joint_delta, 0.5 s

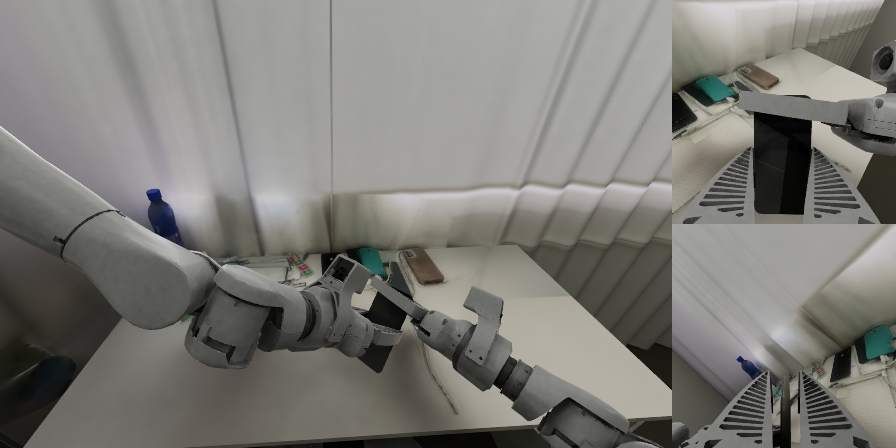R joints -113 -51 -2 -130 79 4 15, 299 -84 183, 77 64 0, 46 -55 -70, 35. L joints -42 45 143 -152 -104 -8 46, 233 -71 143, 47 -56 -68, -70 -70 10, 71. Base. Camera -115 22 588, 85 -2 -52, -2 -100 0

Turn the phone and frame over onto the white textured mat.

R412493564494503520546501 L500500500500500500500490 B500500500
